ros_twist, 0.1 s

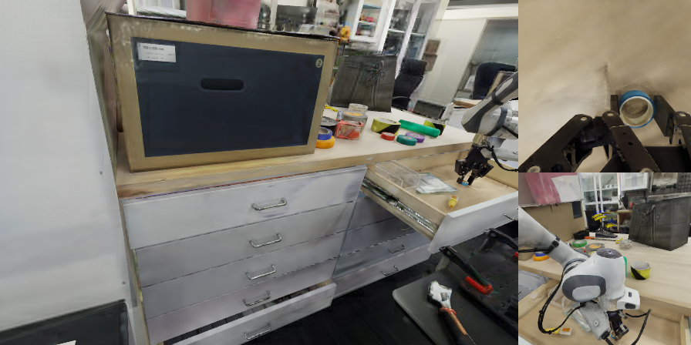R 463 -512 -131, 0 1 -100, 50 87 1, 34. Camera 33 705 311, 78 -42 -47, -43 -90 10

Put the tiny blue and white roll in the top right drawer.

twist: {linear: {x: 0.000, y: 0.000, z: 0.000}, angular: {x: 0.02, y: 0.02, z: -0.01}}
gripper: {position: 0.000}
